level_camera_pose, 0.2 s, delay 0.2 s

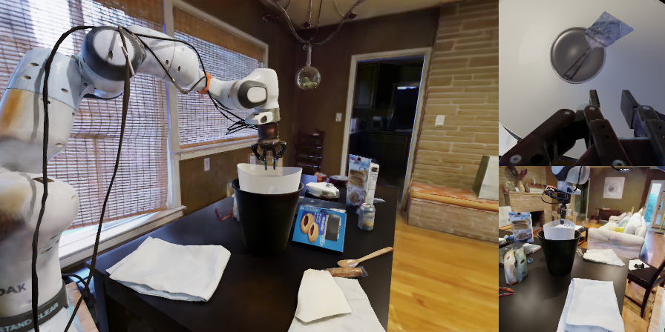R 81 193 904, 9 99 11, 99 -9 5, 28. Camera 538, 0 21 98, 100 -1 0
R520548476509599511599491505028

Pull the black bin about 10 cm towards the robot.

R508542460509599511593487535028
